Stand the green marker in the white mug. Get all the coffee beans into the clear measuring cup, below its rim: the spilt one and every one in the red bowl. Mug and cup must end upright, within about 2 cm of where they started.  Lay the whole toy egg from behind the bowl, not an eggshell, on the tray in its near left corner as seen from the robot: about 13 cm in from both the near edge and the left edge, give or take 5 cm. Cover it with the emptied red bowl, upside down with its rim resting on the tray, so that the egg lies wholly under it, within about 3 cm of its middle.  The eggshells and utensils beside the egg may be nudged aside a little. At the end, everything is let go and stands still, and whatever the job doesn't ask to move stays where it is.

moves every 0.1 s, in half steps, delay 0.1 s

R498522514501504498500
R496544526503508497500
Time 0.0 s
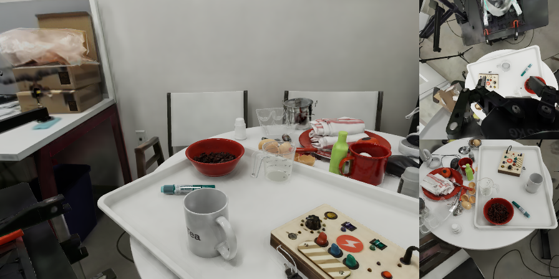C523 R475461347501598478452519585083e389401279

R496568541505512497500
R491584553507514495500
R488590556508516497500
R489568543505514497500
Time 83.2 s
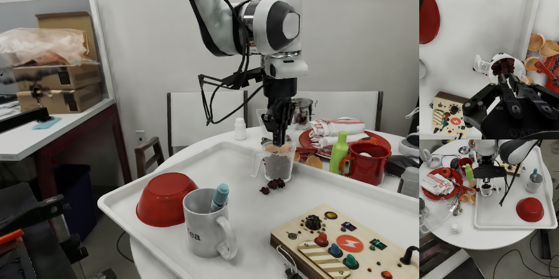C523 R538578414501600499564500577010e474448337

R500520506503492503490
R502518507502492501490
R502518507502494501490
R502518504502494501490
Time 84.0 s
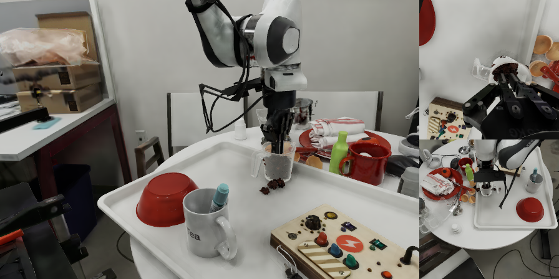C523 R537584414500600499564501577010e475453338

R507500501501492498514
R506498500501494498511
R506498500500494500511
R504498498500494500500
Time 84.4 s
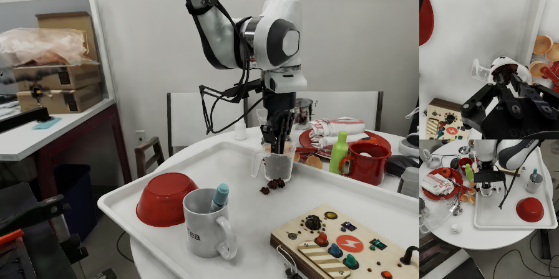C523 R537585415500600500564500577020e475454338

R504500498500494500500
hold
hold
hold
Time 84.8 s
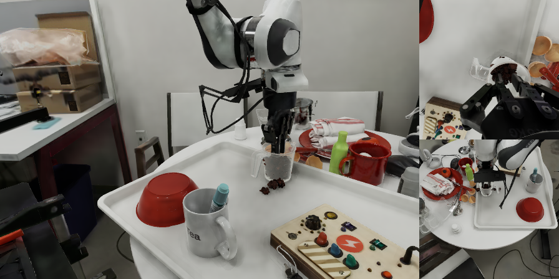C523 R538585415500600500562500578021e475454338

hold
hold
hold
hold
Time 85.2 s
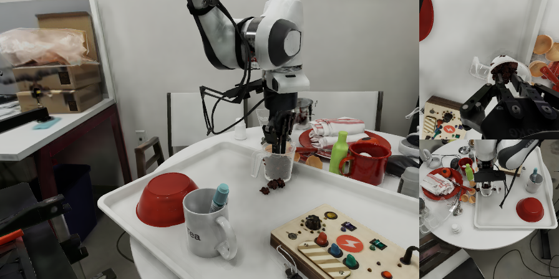C523 R538585414500600500562500579021e476454338

hold
hold
hold
hold
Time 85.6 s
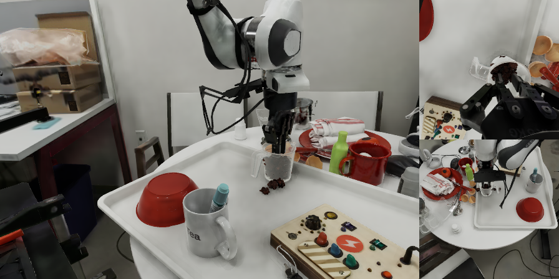C523 R538585415500600500562500579021e476454338

hold
R498476499
R498454499
R494416489503506503500
R487382473506512502500
R474390448512524508500
R455410424518534513500
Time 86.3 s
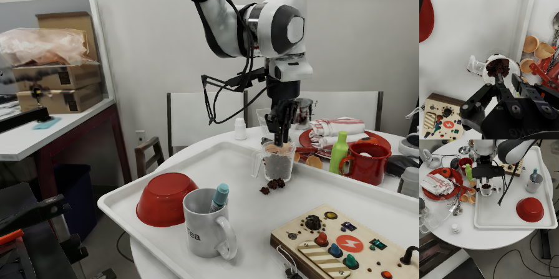C523 R540574415500600505564496577021e476448333

R442444412524540515506
R437470408528544514506
R436486406528546514507
R436488409528546514500
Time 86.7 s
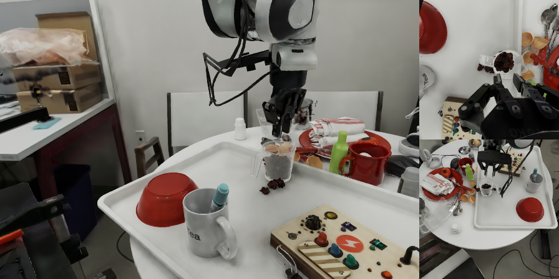C523 R536569406495598518577492563028e476437322

R438500413526548512500
R441510416528548511500
R450532435520536507500
R460546452513526506500
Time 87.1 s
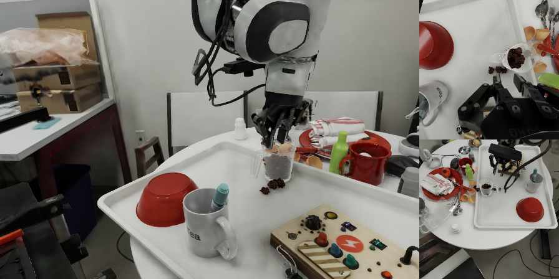C523 R531571397494595531588490547030e477434313

R471552472507516504500
R481548488506512502500
R487544497506510500500
R493538496503508500500
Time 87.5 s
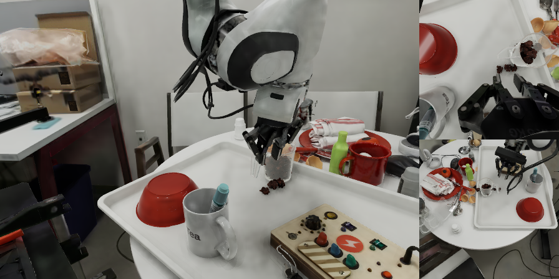C523 R527578393494593536591490540030e480436309

R497534495501506498500
R501530493
R505526494
R507524492
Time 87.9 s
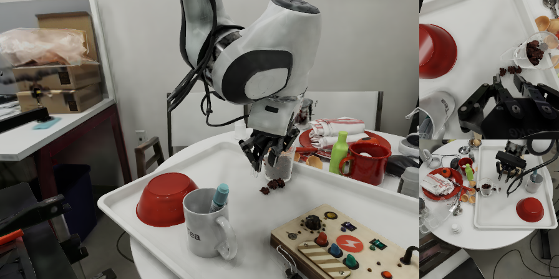C523 R525582394494593537592491539030e482440310

R509524492
R509526492
R509524492
R508518491
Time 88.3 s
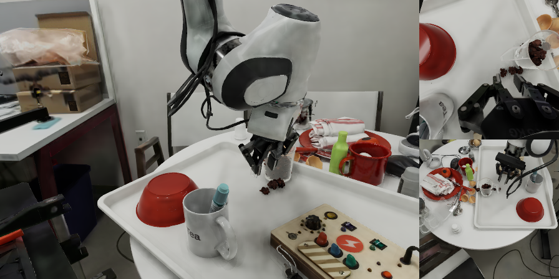C523 R525584394494592537592491538030e483441310

R509514489
R508510488
R508508488
R508508488
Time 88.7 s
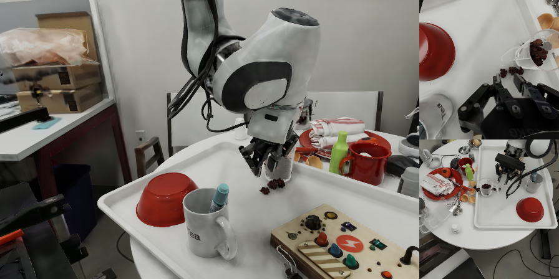C523 R525585394494593538592490538030e483442311

R506506490
R501504493
R501500496
R500498497
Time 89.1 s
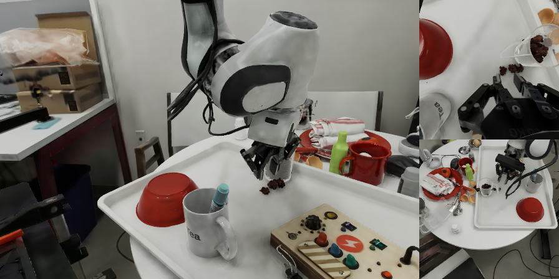C523 R526587393496593537592489537030e483443312

R500496497
R498496496
R498496499
R498496499
R498496499
R498496499
R497496497
R497496497
R497498497
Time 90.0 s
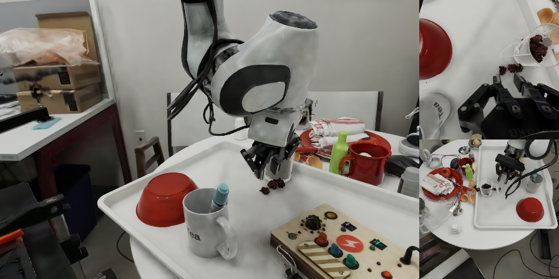C523 R527586393496593537592489537030e483442312

R495498496
R494500498
R496500499
hold
hold
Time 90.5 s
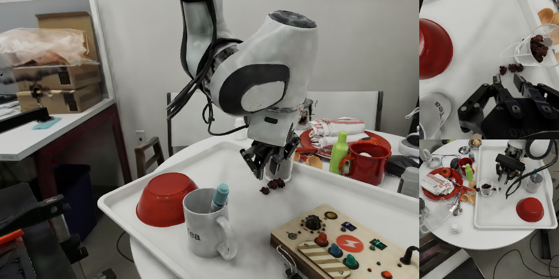C523 R526586393496593537592489537030e483442312

hold
R497514503
R495530509
R494542513
R497552519
R501554523
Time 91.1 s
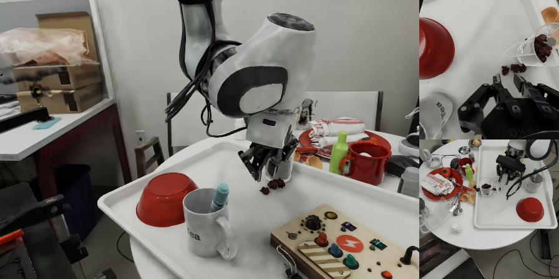C523 R525588393495593536592490538030e483443313

R507552528
R513548527
R514544526
R516542524
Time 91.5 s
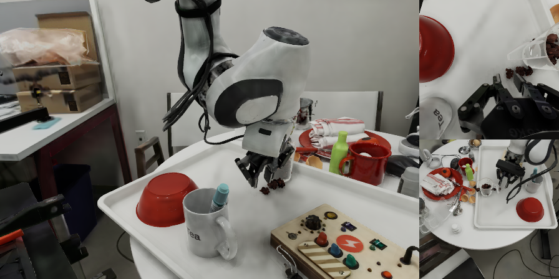C523 R523593394494593536592491538030e484446315

R514540523
R513538522
R513534522
R513530519
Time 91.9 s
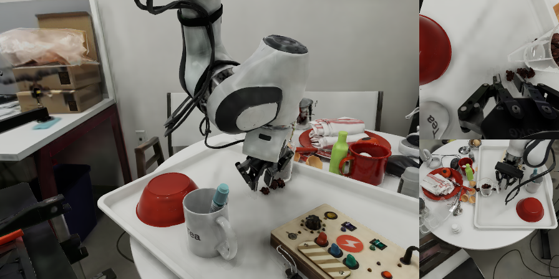C523 R523595395494593536592491538030e484449316

R514526518
R514524515
R512522513
R512522513503502497470
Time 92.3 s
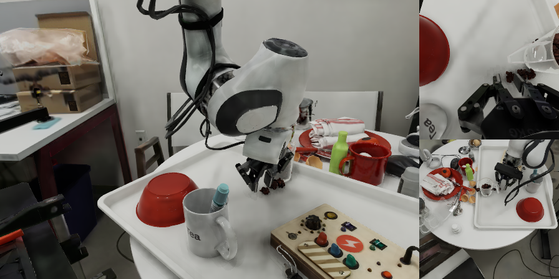C523 R524596396494593536592491538030e485450317

R512522513501502498470
R508520512501502498473
R506514508501502498482
R503508505501502498491
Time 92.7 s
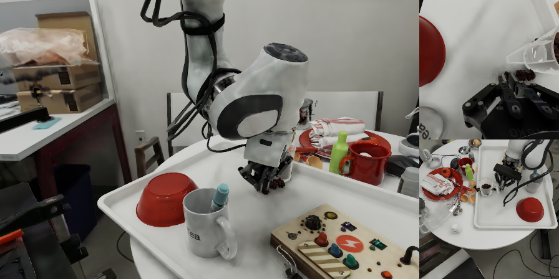C523 R525598397496593537592490537004e485452317

R497508500
R496508499
R496508499
R494508498
R494508498
R494508498
R494508498
R495500496
R497494492
R496480486
R497468482
R498450475
R496432468
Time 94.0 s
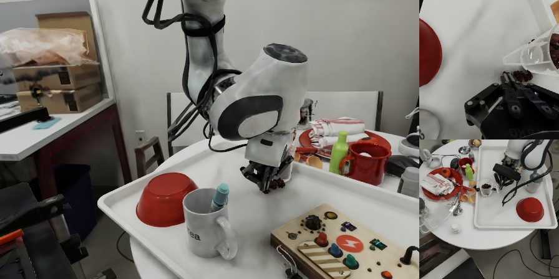C523 R526598398497593537592488537000e485451317

R495420463
R489414464
R482424469
R478436470498496506500
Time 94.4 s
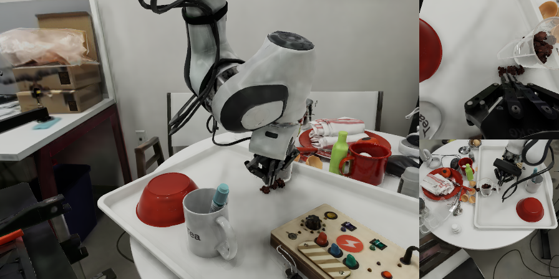C523 R529591395499592538593487535000e485448315

R476450476498496506500
R476460479498496506500
R476466482498496506500
R478468483498496506500
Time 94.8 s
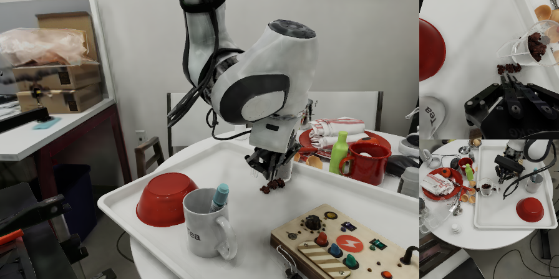C523 R528589394499592538593487535000e484445313

R479468484498496506500
R483470485
R492476488
R495486493
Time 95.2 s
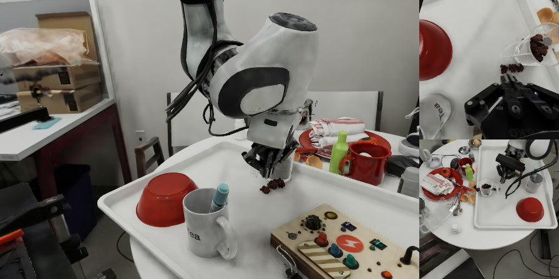C523 R526586393496593538593489536000e483442311

R497496497
R499504502
R502506504
R503506505
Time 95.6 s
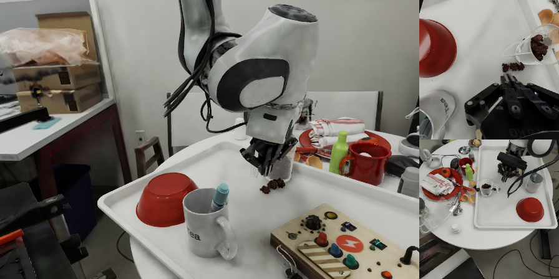C523 R525584391495593537592490537000e482440310

R506506505
R506506505
R506506505
R506506505
R506506505
R506506505
R506504505
R505504504
R502502504
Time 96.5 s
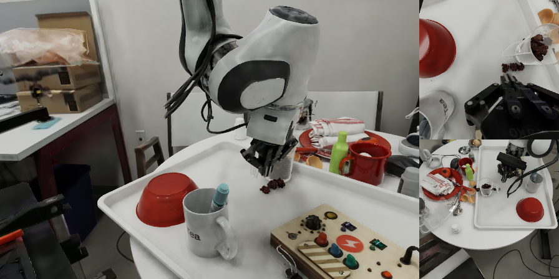C523 R525585392495593537592490537000e482441310

hold
hold
hold
hold
hold
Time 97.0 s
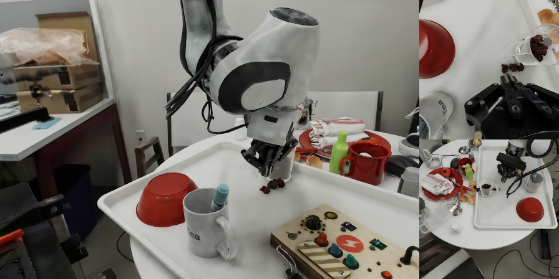C523 R525585392495593537592490537000e483441311

hold
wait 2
R501500498499508502514
R501502498497516503500
R500504497498528506506
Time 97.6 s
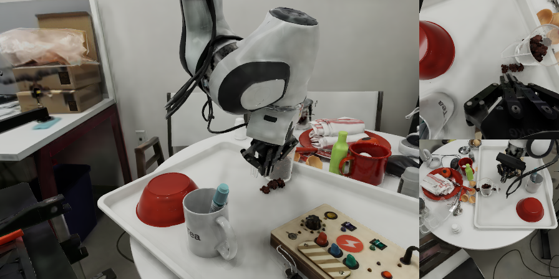C523 R526585393495593537593490535007e482441311

R500506497496538507500
R498506496496546510500
R495506496495550512506
R494506495495550512512
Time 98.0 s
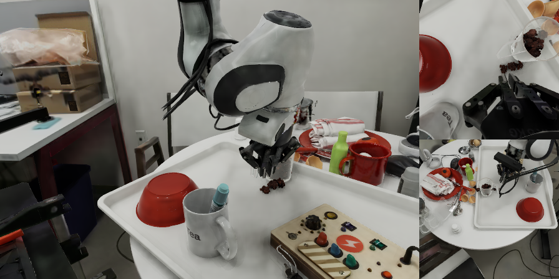C523 R526587393499593537599495515010e482442315

R494504492495552512510
R495500490495552512511
R496498489495552512506
R495496488495552512511
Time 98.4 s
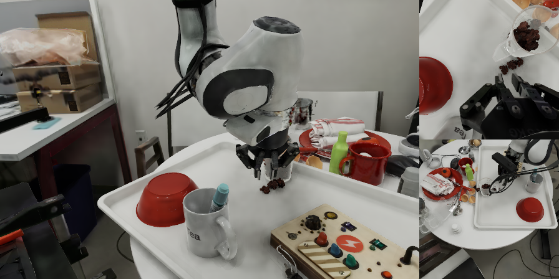C523 R526589394503594535599501490027e480442320

R496496486495552512505
R495504490494544510509
R498510493495538509505
R500522500496526505500
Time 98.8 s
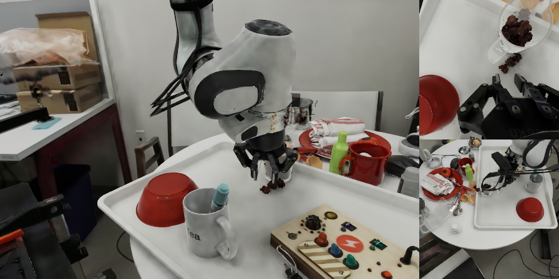C523 R525590394505594533595506469034e478442324

R503532505497516503500
R505540507499510502500
R506544508499506502500
R508542507
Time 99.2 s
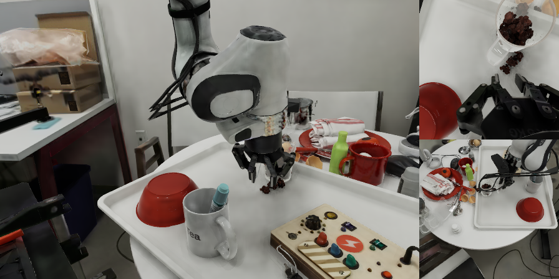C523 R525593395506595531592507462036e477443328

R509536505
R509528508
R509522508
R508516509
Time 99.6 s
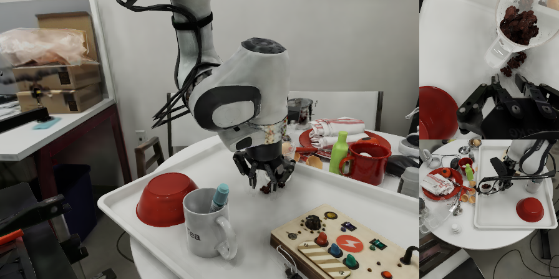C523 R525597396506595531592507462036e478447330

R508512509
R508510509
R508508507
R506508502
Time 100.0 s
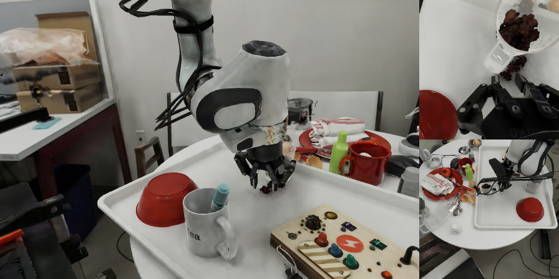C523 R526598398506595531592506462036e478449331

R501508498
R500508497
R498508496
R500506497500502503464
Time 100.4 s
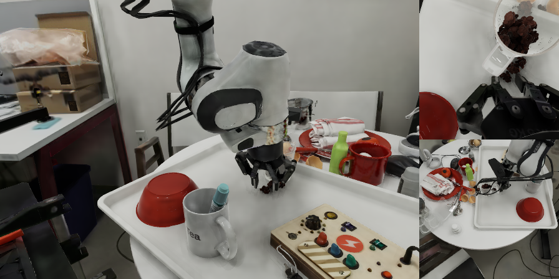C523 R527599398507595531592506461036e478449331

R498504499502500501464
R500502500502498501467
R500500500500498500476
R498500499500496500482
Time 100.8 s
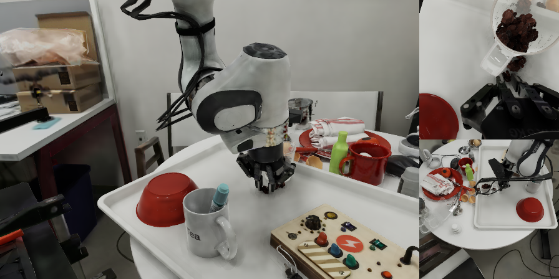C523 R527599398507595531591507459017e478450332

R496500499500498500483
R496502499500498500484
R496502499
R496502499
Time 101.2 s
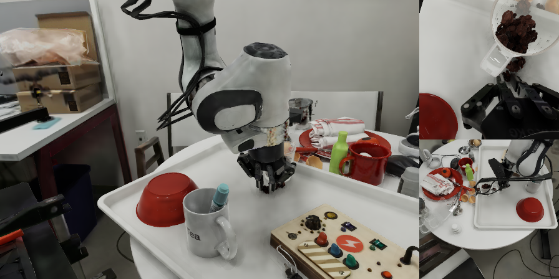C523 R527599398507595531592506460016e478450332

R496502499
R496502499
R495494496
R494488492
R493474486
R492460479
R490442472
R488426468500500503486
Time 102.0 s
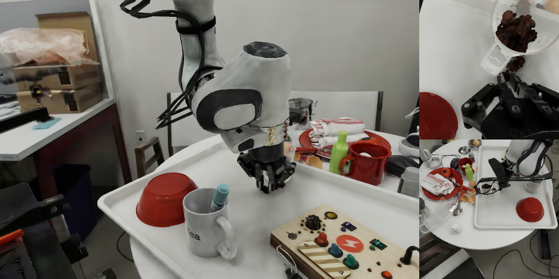C523 R527598397507595531592506460006e478448331

R488422468500500503494
R488420471
R487430475
R487442478
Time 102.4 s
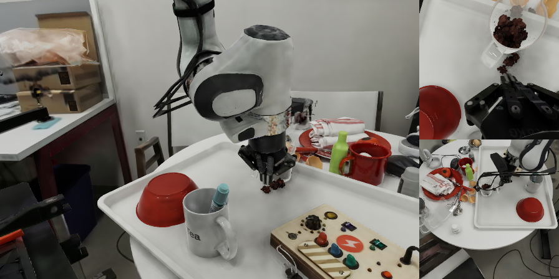C523 R527591395507595531591507460000e476443328

R488458484
R489468488e483468493
R492474491
R494476492
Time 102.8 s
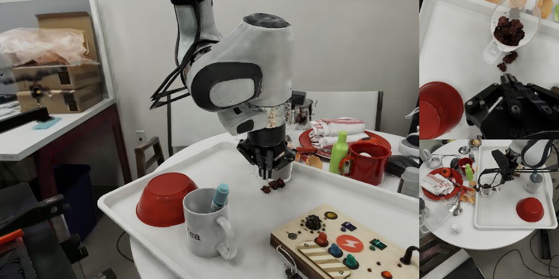C523 R526588393506595531591507460000e475439327

R494476495
R494476498
R495478496
R495482496
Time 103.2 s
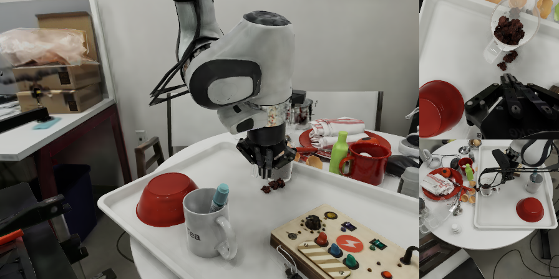C523 R526587393506595531592507461000e474438327

R497490497
hold
hold
R502506501
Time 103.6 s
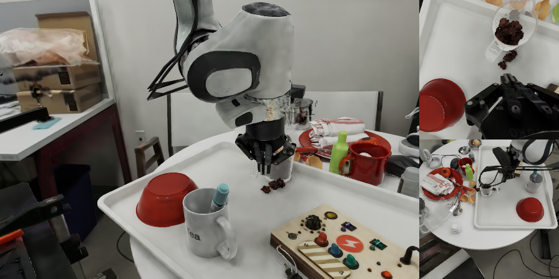C523 R525584392506595531592507461000e473436326

R502506501
R503506503
R503504503
R503504503
R503504503
R503504503
R504504501
R506510505496496499514
R508514507491490498508
